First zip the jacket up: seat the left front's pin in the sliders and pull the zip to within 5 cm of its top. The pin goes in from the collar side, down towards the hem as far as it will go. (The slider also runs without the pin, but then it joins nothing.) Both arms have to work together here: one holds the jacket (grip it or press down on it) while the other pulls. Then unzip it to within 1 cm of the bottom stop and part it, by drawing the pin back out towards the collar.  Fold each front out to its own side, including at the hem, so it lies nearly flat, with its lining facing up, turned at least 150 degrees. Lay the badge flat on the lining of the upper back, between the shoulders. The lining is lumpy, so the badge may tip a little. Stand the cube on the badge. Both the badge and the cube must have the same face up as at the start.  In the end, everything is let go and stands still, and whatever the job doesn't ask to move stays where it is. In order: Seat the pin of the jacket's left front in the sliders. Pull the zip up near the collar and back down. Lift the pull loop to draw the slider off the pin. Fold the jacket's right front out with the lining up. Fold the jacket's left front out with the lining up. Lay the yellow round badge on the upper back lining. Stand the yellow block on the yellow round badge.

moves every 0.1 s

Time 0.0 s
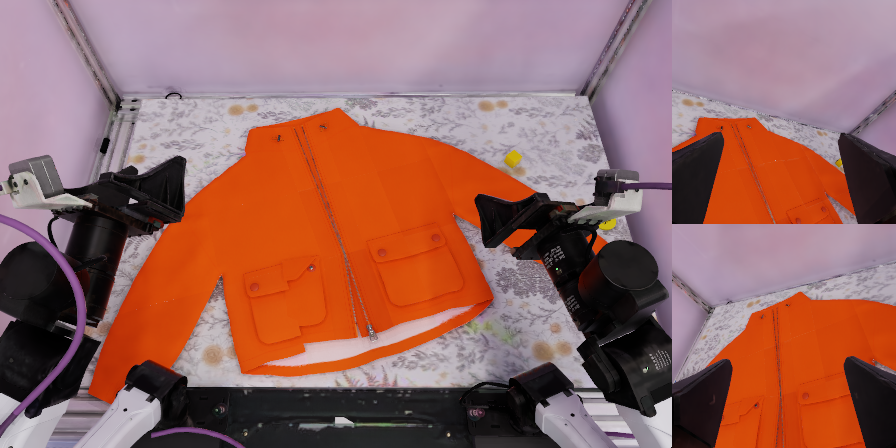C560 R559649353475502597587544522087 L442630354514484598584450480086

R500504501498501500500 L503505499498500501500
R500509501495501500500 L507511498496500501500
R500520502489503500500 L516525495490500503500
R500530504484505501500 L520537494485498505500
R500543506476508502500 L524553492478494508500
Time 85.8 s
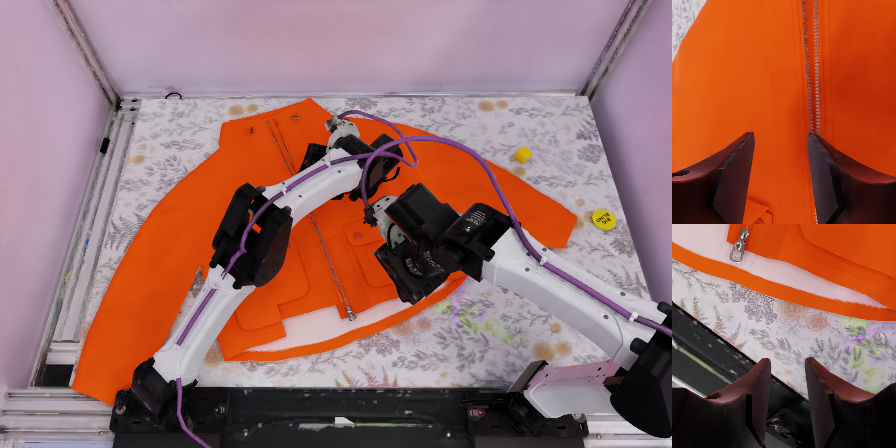C560 R528703341468592523574509567028 L480725410439553558576560525039

L500502498
L500503498
L499503499
L499503499
hold
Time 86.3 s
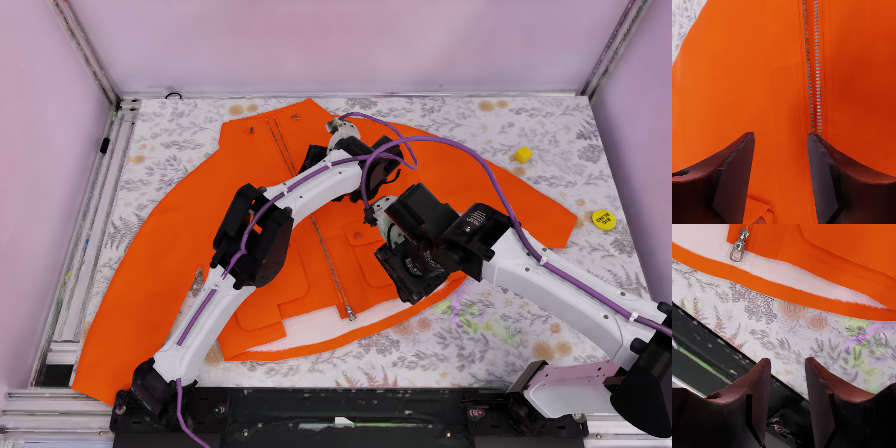C560 R528703341468592523574509567028 L480725410438553558575561524039

hold
hold
R495503500500502499500 L498499500499503497460
R491507499499504498500 L496497500499505495460
R481515498498509496500 L492490502499512488474
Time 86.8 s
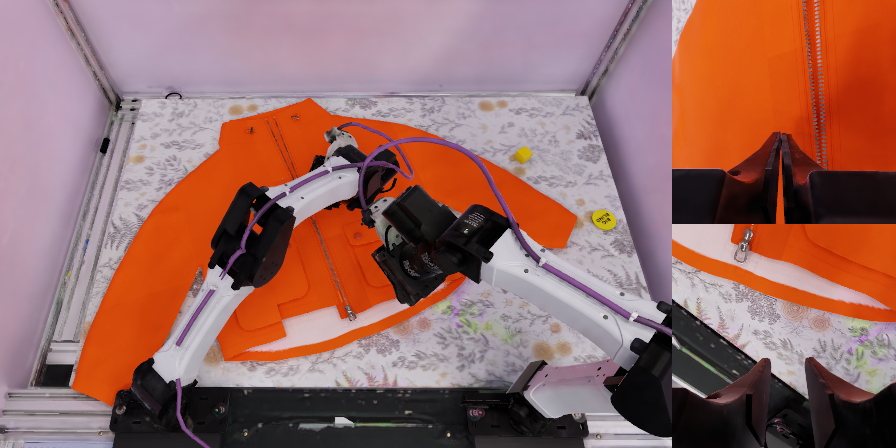C560 R527703340468592523574509567028 L477731407437554557573566519000

R474524499496515494500 L496473509502518479500
R467533499495521492500 L495459517504524469500
R465537499495525491500 L497453527506528462500
R465538500497527491500 L498457529505533460500
R467538501498527492500 L501464528504538460500
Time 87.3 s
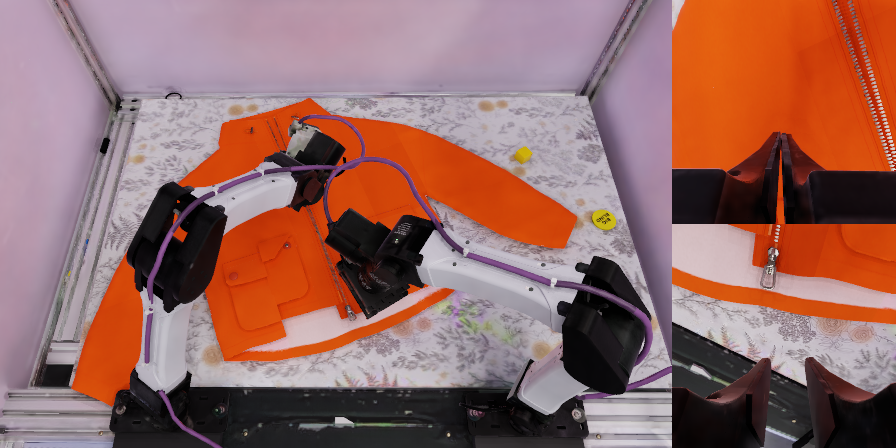C560 R513715338482596520585505553028 L466723405469570564591542499000

R476536503499523493500 L506468525504540463500
R484533504500520495500 L509468522504541464500
R494530504500514496500 L513467519506538468500
R499528504501510497500 L515466515506534472500
R502523503501506497500 L519469511507527479500
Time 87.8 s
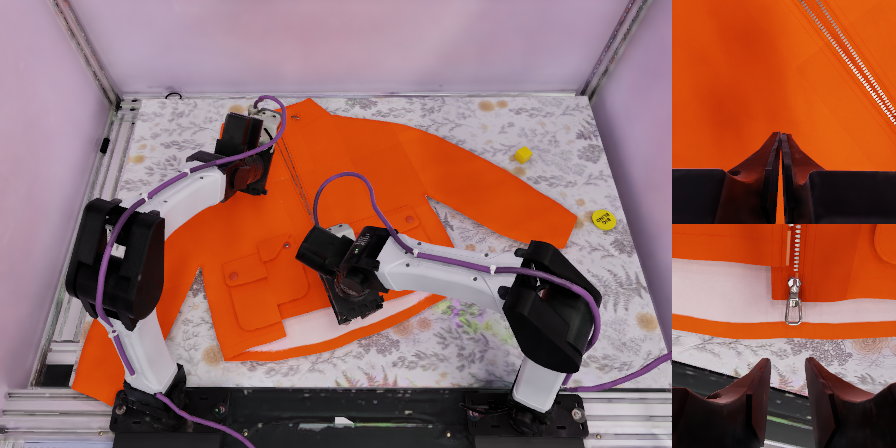C560 R506724338488597522592503538028 L459719409513576564595509470000

R506521501501504496500 L521472509508522484500
R510519499500503495500 L521474508508516488500
R512517498500503494500 L517475508509512491500
R513516498499503494500 L512475509509508492500
R513516497499503493500 L510475510509507493500
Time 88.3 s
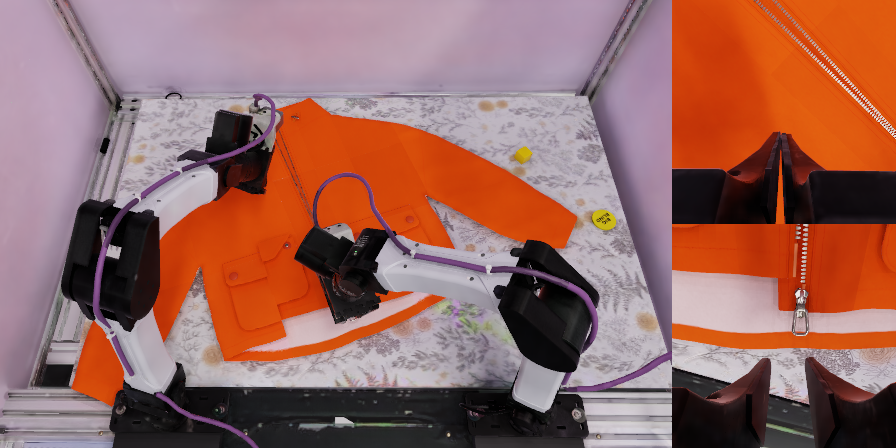C560 R505725339486596523593505537028 L462717409527574561591501459000

R514516497499502493500 L508476509508505494500
R513514497499502494500 L507482507506504496500
R509509498500501496500 L506491504503503497500
R504502499 L503498502
hold
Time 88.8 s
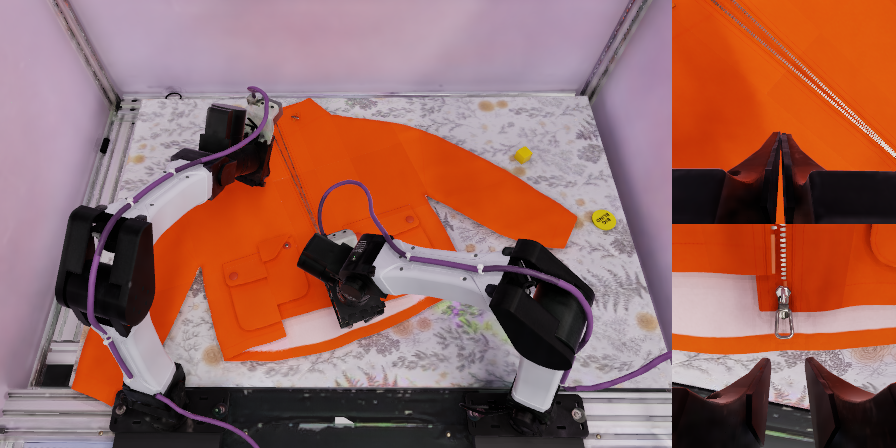C560 R508729338492597523594499535028 L464712411534568565589499454000

hold
L499501501
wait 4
R499505501
R498511502
R496520503
R495527504
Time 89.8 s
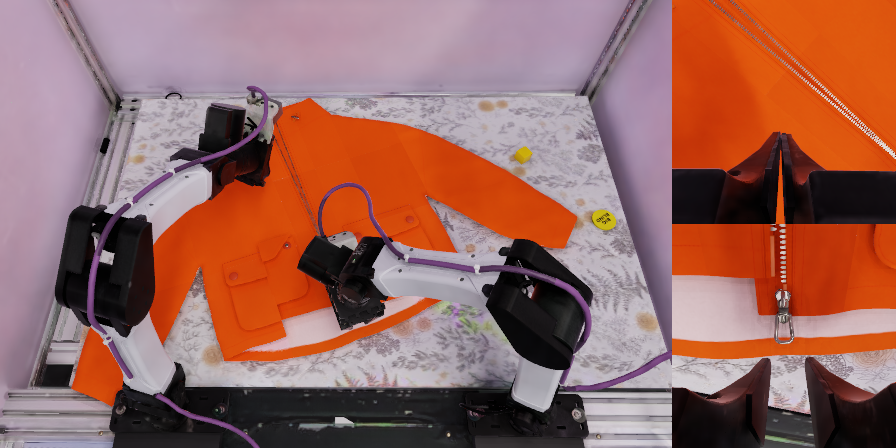C560 R508732338492597523594499535028 L464712411534568565589499454000

R495524504
R495517504 L499503500
R494507505 L499504499
R494503504 L499504499
R497503503500500500480 L499503500
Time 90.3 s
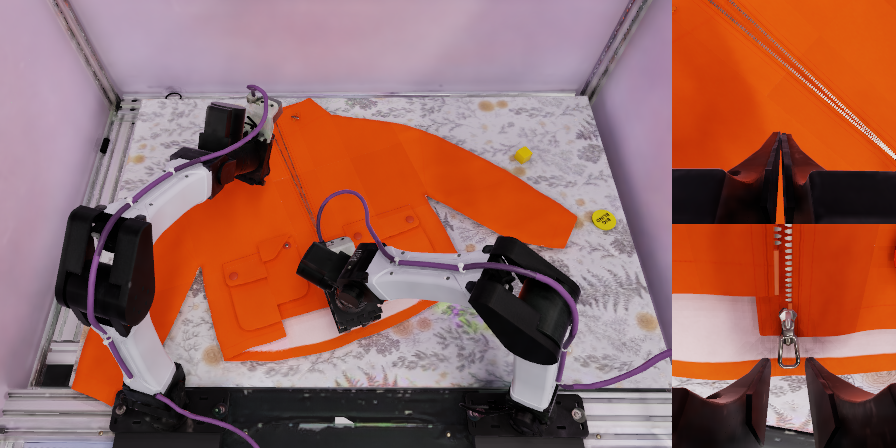C560 R507737339492597523594499535025 L464711411534568565589499454000

R498503502499500500480 L499503500
R499503502499500500486 L500503500
R499502502500500500494
R499502502500500500494
R499501502500500500494
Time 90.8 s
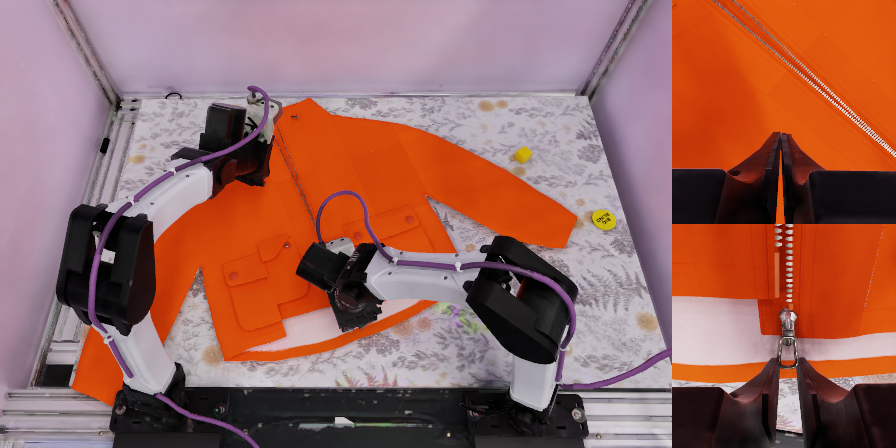C560 R507737339492597523594499535015 L464712411533569564589499455000

R499500502
R498500501
R498500501
R498500501
R500495502499498500490
R501491502498496501490
R503483502497492501490
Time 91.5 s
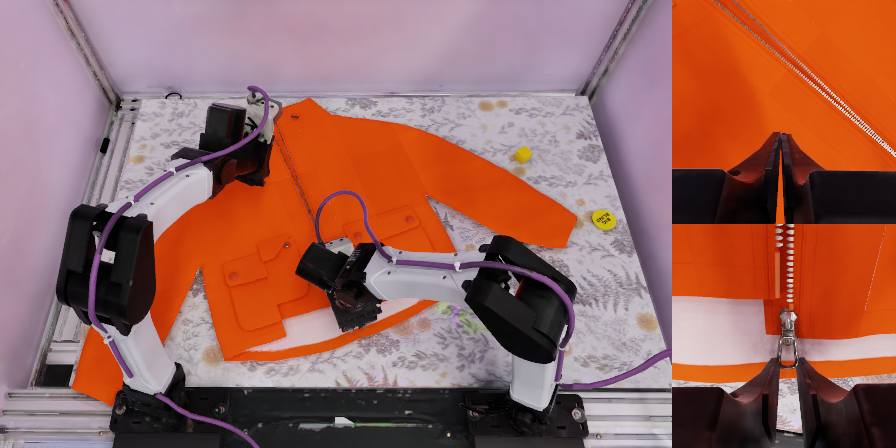C560 R507737339493597522593499537015 L464712411533569564589499455000

R505475503496490502490
R508468504497488503490
R511463504498487505490
R515458504499485506490
R517456505500484507490
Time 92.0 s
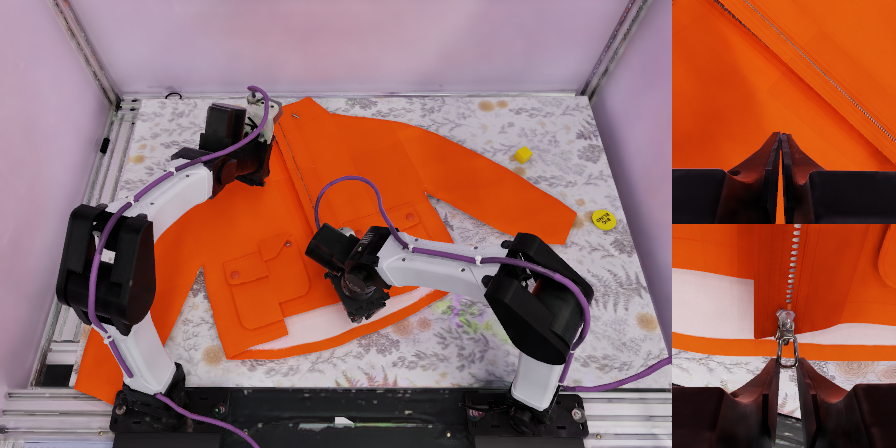C560 R511730341488598517588502548015 L464712411533569564589499455000

R521457506501483507490
R523459507502482508490
R528461508504482509490
R531464508506482509490
R531473506506485508490
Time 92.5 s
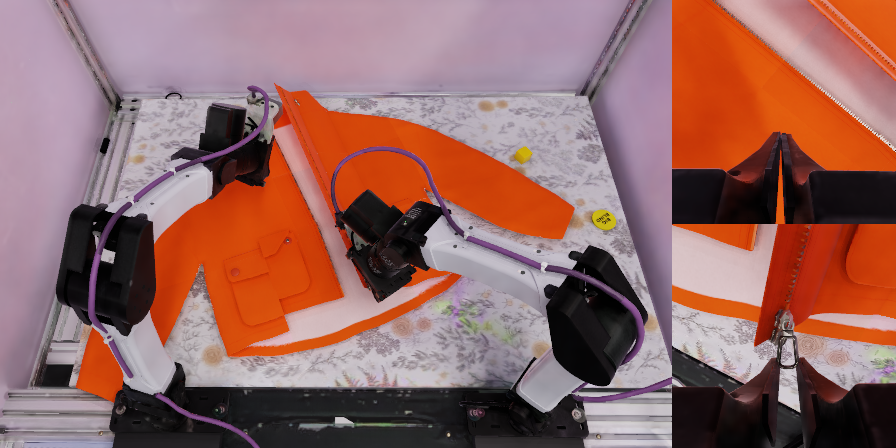C560 R520717346476595518579508561015 L464712411533569564589499455000

R529480504506487506490
R524486503506489506490
R521488504506491505490
R515490502505493505490
R511492502504494504490
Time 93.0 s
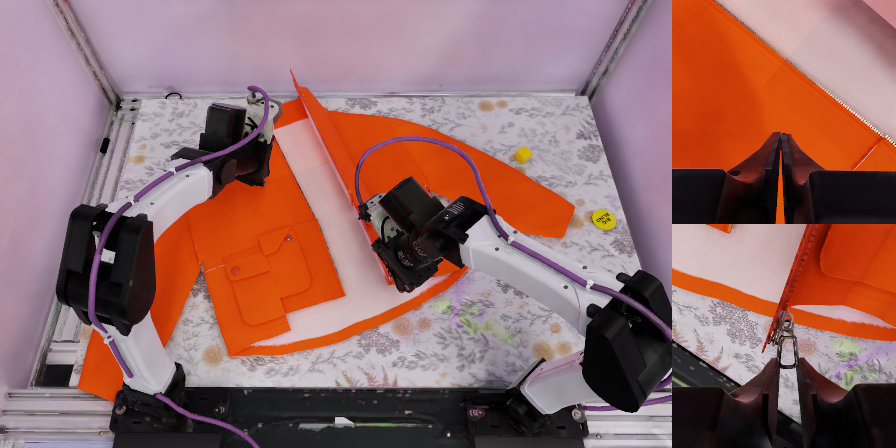C560 R527713349470593520574509567015 L464712411533569564589499455000

R507495500503496503490
R504496500503497502490
R503497499503498502490
R503497499503498502490
R503497499502498502490
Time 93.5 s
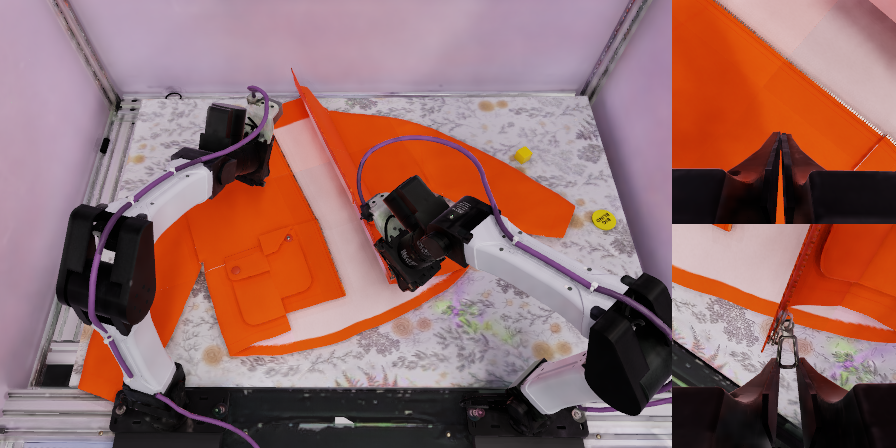C560 R528712349468593520571509569015 L464712411533569564589499455000

R503497499502499502490
R502497499
R501498499
hold
hold
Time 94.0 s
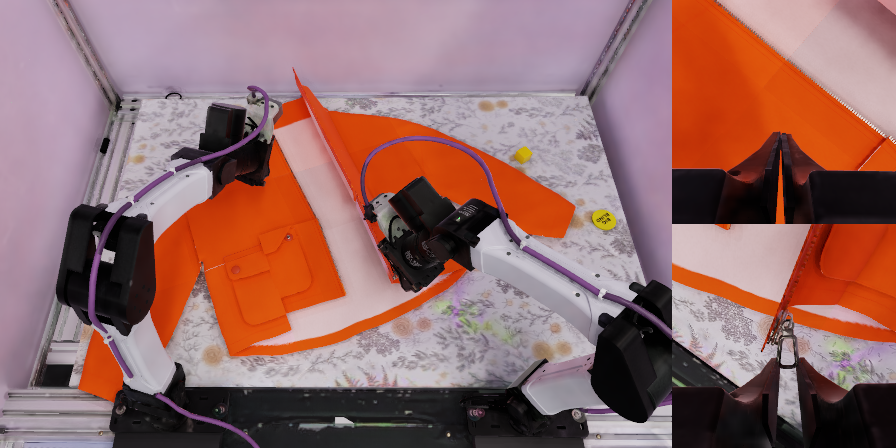C560 R529712349467592522571509570015 L464712411533569565589499455000

hold
L506504500501501500500
L512508500501502500500
L525517500502504499500
L537527498502506499500
L547535496502507499500
L551540495502508499500
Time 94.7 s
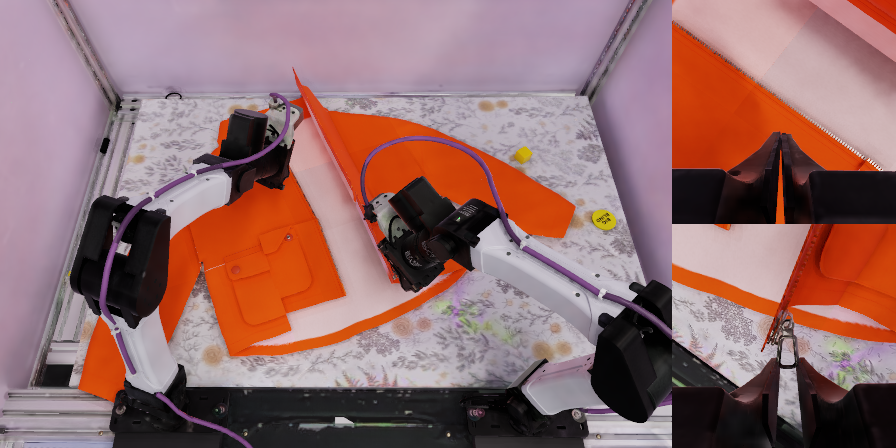C560 R529712349467592522571509570015 L476717412539565565586500449000

L547535497502506499500
L543527499502504499500
L538517503
L536508509
L534499516503498499500
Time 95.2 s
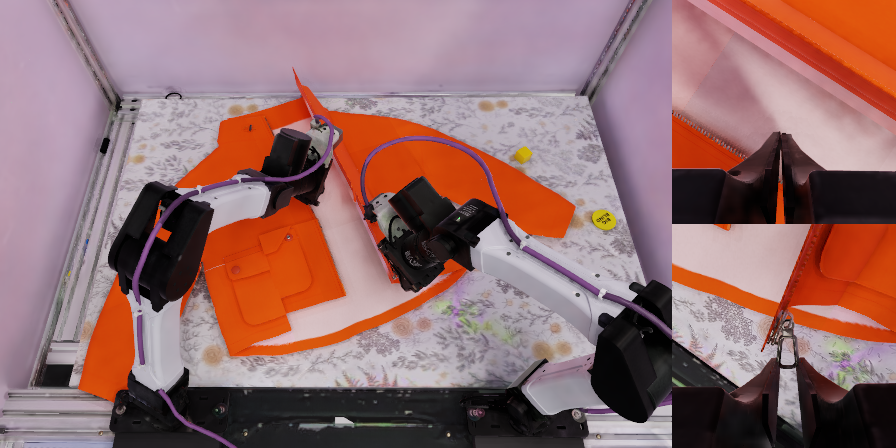C560 R529712349467592522571509570015 L493728411544565562582499443000

L532494520503498499500
R500500500500500500515 L521495515502498499500
R500500500500500500515 L512499509
R500500500500500500513 L505503500
L503504498
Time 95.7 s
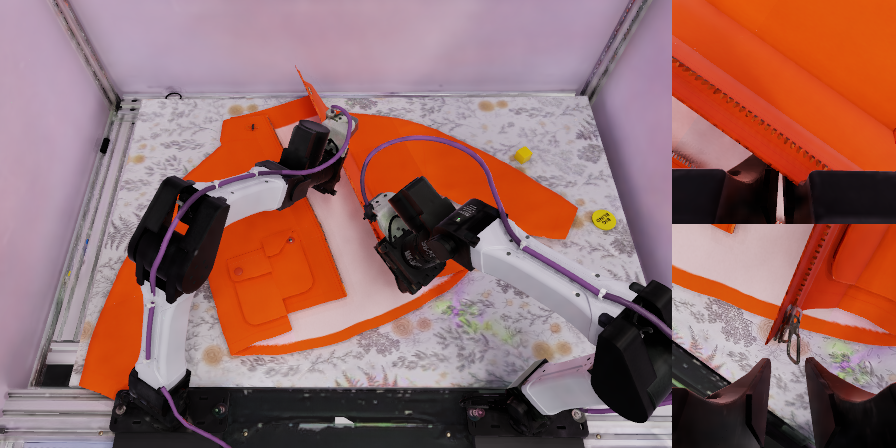C560 R529711349467592522571509570028 L500726417544562565583499444000

R503491494 L502503498
R506483489 L502502498
R509474484 L504499499
R512468482 L507497500
R508474486 L512492502
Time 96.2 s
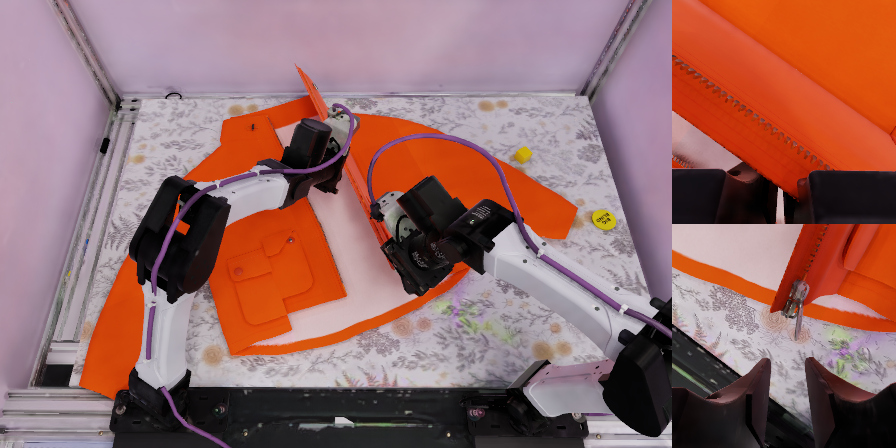C560 R531706346466591524571509570028 L501725417544562565583499444000

R504483490 L514490503
R502493492497500498500 L515491504
R501497494497500498500 L514494503498499502500
R500496496 L514498503497499503500
R499495497 L514501502497499503500
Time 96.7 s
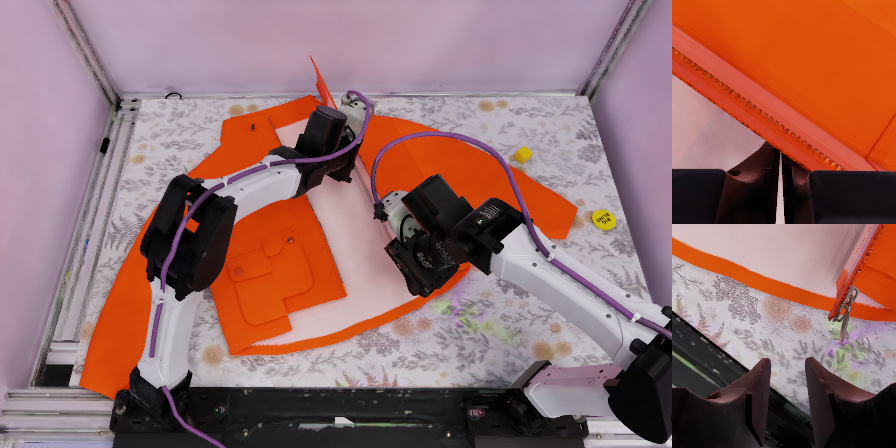C560 R533703345466591523571509570028 L508719420545561566583499444000

R499496498 L516502503497499503500
R499498499 L516502503497499503500
L516504504497499502500
R500502499 L516506504497499502500
L515509504497499502500
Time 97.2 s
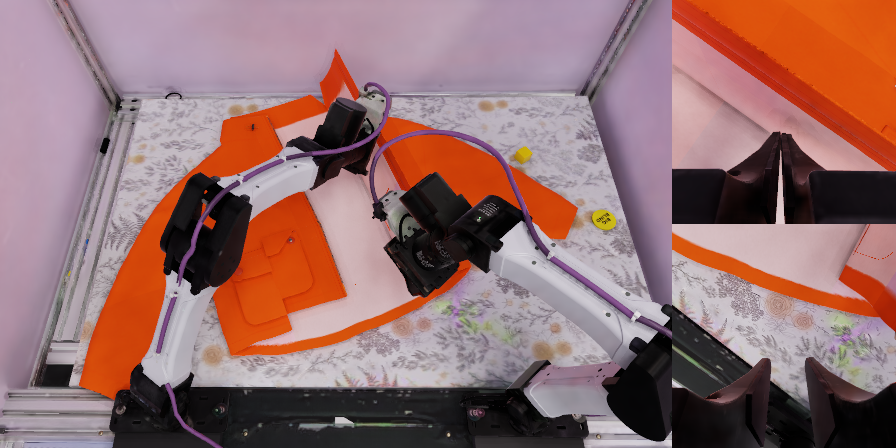C560 R532703344467592521571509570028 L516719424545561565583499444000

L516512504497499503500
L515513503497499503500
L514514503498499503500
L513516502498499502500
L512518503
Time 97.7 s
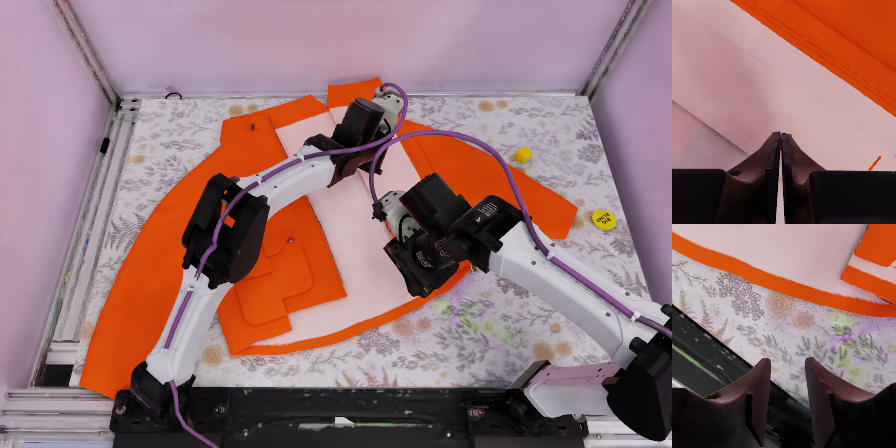C560 R532703344467592521571509570028 L523723426544562565583499444000

L511519503
L510519503
L507515501
L505511501
L502505500
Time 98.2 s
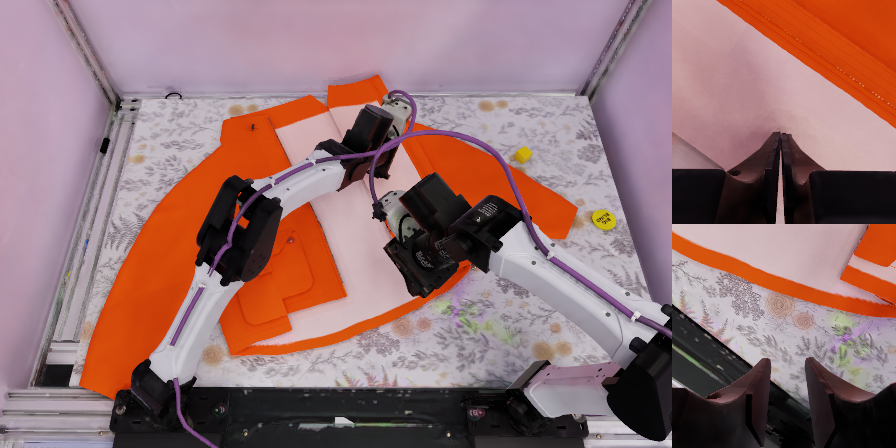C560 R532703344467592521571509570028 L526729427544563564583499444000

hold
hold
hold
L499502498
L500501499
L500502498
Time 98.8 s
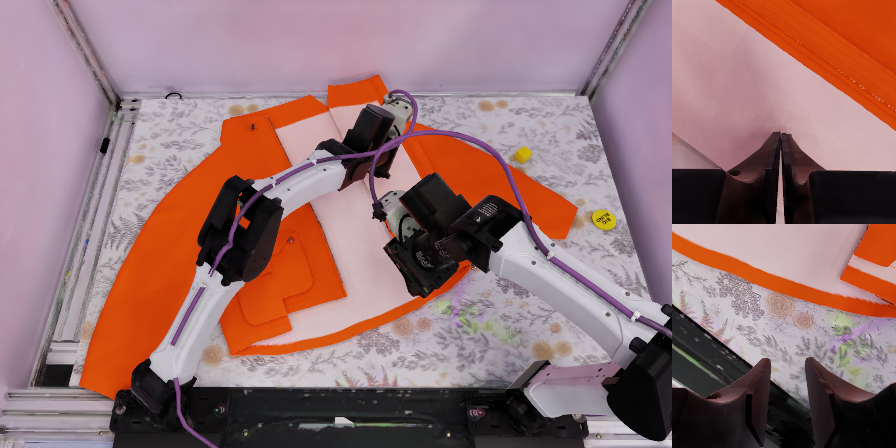C560 R532703344467592521571509570028 L527728428543563565583499445000

L500502499
L499502499
hold
hold
hold
R497505504499504499540 L496492499
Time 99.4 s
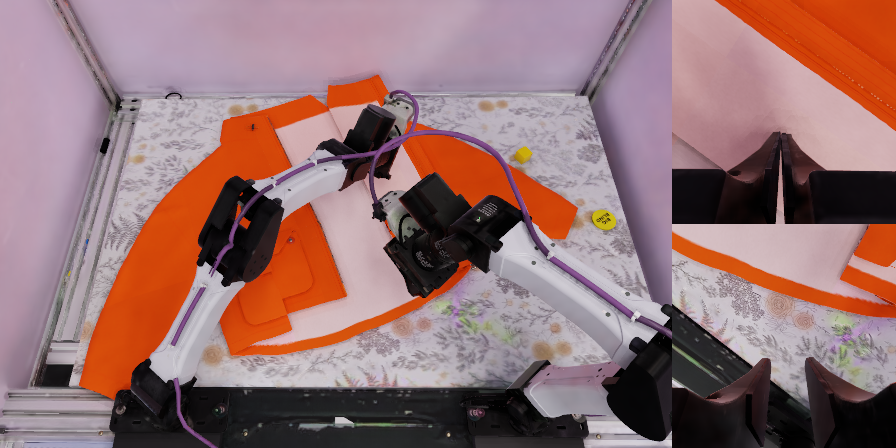C560 R532703344467592521571509570034 L527728427543563564583500445000

R494509508497508498540 L494483498
R488521515493518495540 L488472495
R483531521489526492514 L483461493
R479541526485534489509 L470456489501498499500
R478546529484540488500 L458453485502495499500
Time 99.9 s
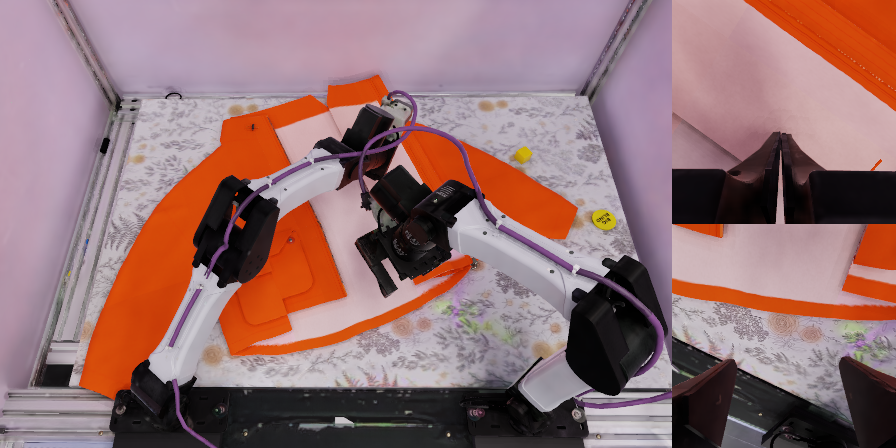C560 R527713351481597516586509551080 L523727423541567562584500445000

R479548528484541488500 L437457480501489499500
R482548525484541488500 L422463480501483499500
R489543518485534490500 L412469479501477499500
R495539511486528490500 L409472480502474498500
R505533502487519492500 L419474482503475498500
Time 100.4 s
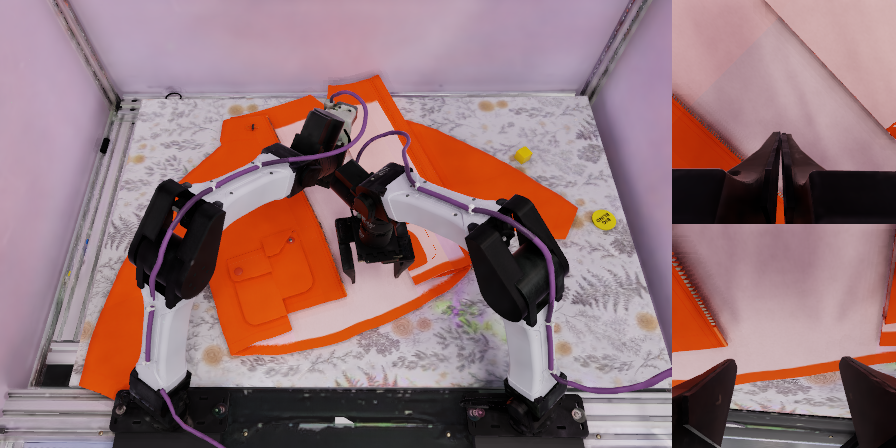C560 R517731361496600504599503513080 L494719413525571566593501464000

R508529496488512494500 L428477484503478498500
R510525492489506496500 L452481490504484498500
R509523492489504497500 L469486494503489498500
R507517493491503498500 L484490497503494498500
R506512494493502499500 L490493498503497499500
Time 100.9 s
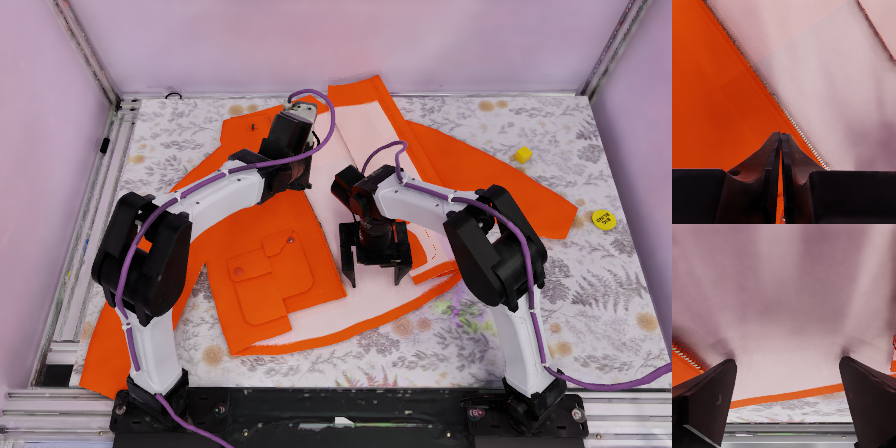C560 R518738361500600496600501506080 L480716410514571569598501479000

R506509490494502499500 L490493498503498499500
R507509487494503498500 L491492499503498499500
R510509480493505498500 L492490499503498499500
R512510474492507498500 L492490499503498499500
R515510466491510498500 L492490500503498499500
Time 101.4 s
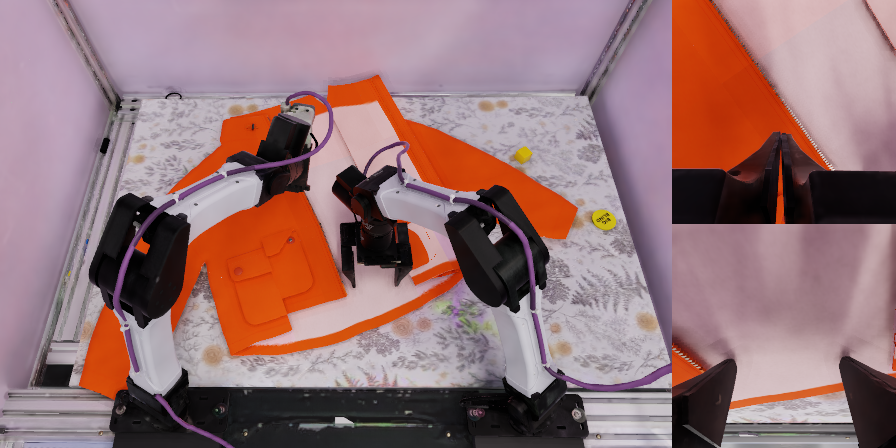C560 R518738360499600496600501503080 L479716409514570570598501480000

R517510459489511498500 L494492501503498499500
R518510455488511497500 L498496501
R517510454487511497500
R514510459488509497500 L501503499
R512510463489507497500 L501503499
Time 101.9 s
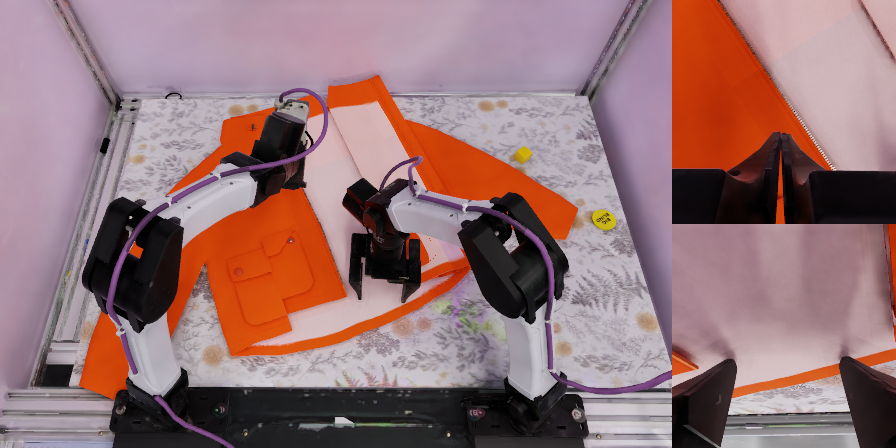C560 R521738353498600493600502493080 L478713410513568572598501482000

R510509470490505497500 L501503499
R510509473490503497500 L501503499
R510509473490502497500 L501503499
R510509474490502497500 L501503499
R510509474490502497500 L501502499
R510509474490502497500 L501502499
R510509474490502497500 L501502499
R510509474490502497500 L501502499
R510509474490502497500 L501502499
R510509474490502497500 L500502499
R510509474490501497500 L500502500
R510509474490501497500 L500502500
R510509474490501497500 L500502500
R510509474490501497500 L500502499
R510509474490501497500 L500502500
R500500500500500500500 L500500500
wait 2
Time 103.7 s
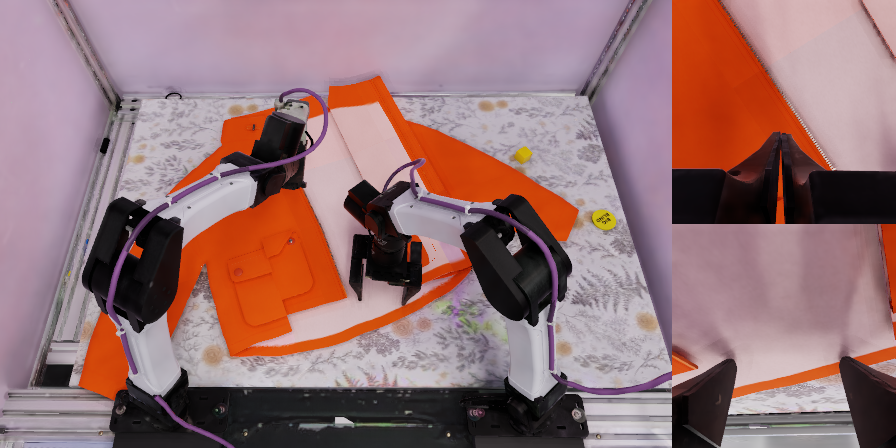C560 R521738352497600494599502490080 L478713410513568572598501482000

hold
R500501497
R500501497
R500501497
R501501498
R501501498
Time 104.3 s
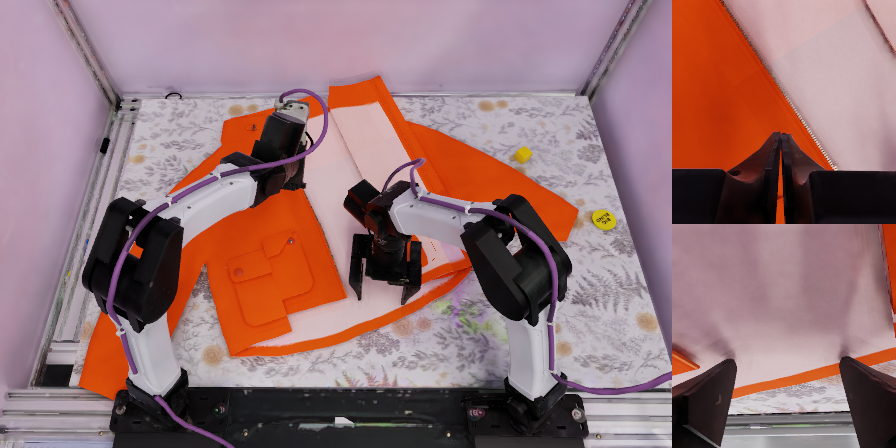C560 R521738352497600494599502490080 L477714409513569571598501482000

R501501498 L501499501
R501501498 L501498501
R501492498 L501498502
R501483498 L501498502
R501467498 L501498502
R501452499 L502498501
R504448498 L502498501
R509451495499501499500 L501498502
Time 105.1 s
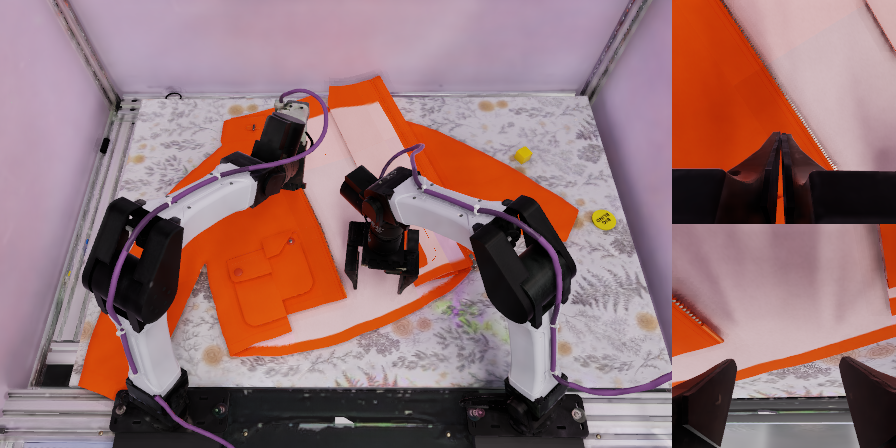C560 R519729355495600497599505490080 L477714409513569571598501482000

R524460496500504495500 L500499502
R536468499502508492500
R551472507505512489500 L502502501501498502540
R563474515509516487500 L503504501501495505540
R574480518511518485500 L505509504501488511533
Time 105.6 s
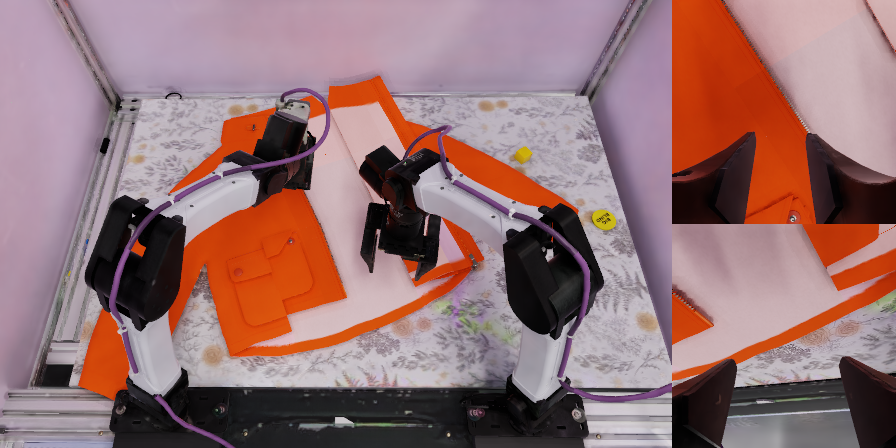C560 R529719359499600503598502480080 L478714410510569572599503484038

R579487517511519483500 L507513505502483516500
R585493518511520481500 L507518505502477522500
R587495521513522480500 L502521504502472526500
R597496525515525478500 L496521503502468529500
R604495531519527477500 L490519501502467530500
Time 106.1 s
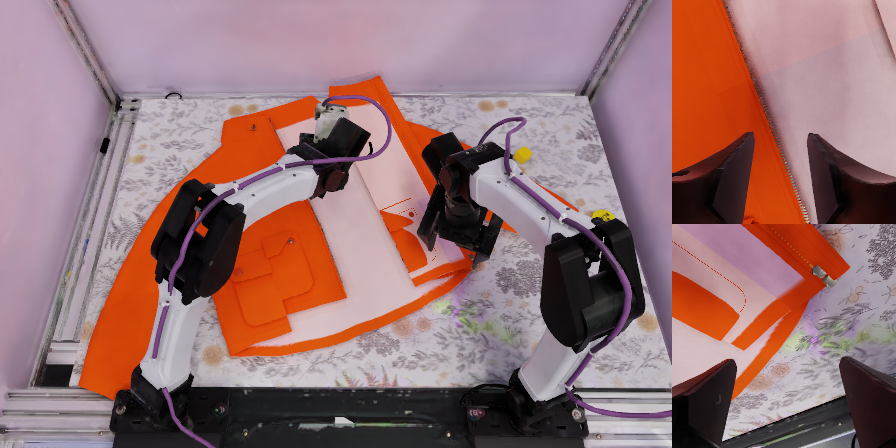C560 R558717367519597514588489454080 L488722415478566572597525506039

R610494536522528475500 L485515497502470528500
R614494538523529474500 L480511493501473527500
R611493538523528473500 L477504488501480522500
R609492538523527473500 L476498487500486518500
R598492535520524475500 L476494485499492514500
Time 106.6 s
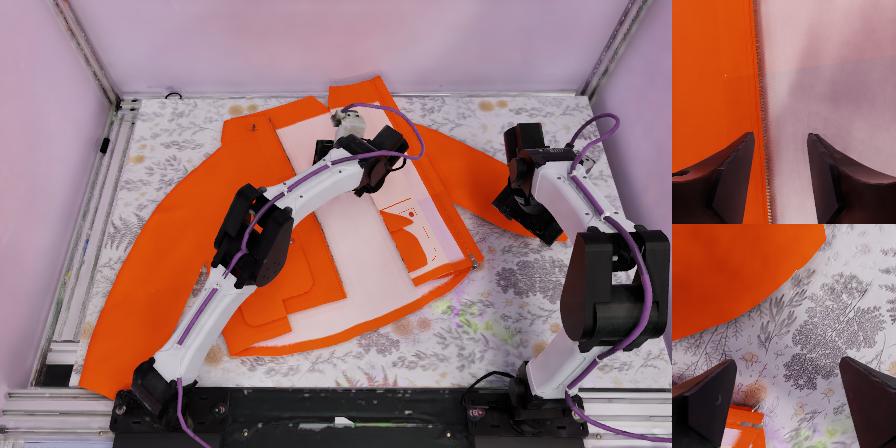C560 R596717380549584525560488421080 L488728416449558564585543529039

R590494531517521477500 L482491490500495510500
R582505527513520479500 L486492493501497508500
R578512525512519480500 L489493495501498507500
R573519522512518480500 L492494497501498506500
R569522521512518481500 L495496498500499504500
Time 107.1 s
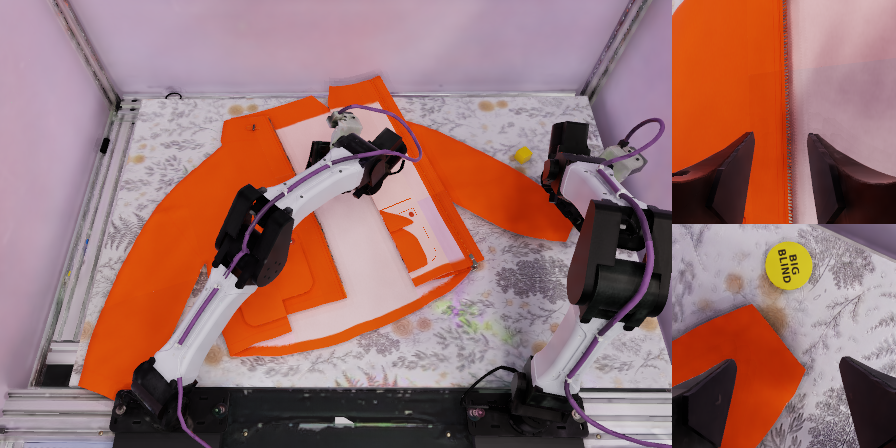C560 R623723391569569523538494408080 L485726415443554562581549532039

R558519516510515483500 L498498499
R549516512509513485500
R534505506506509488500 L501503499
R524497502504507490500 L501503500
R516495497501505493500 L501503500
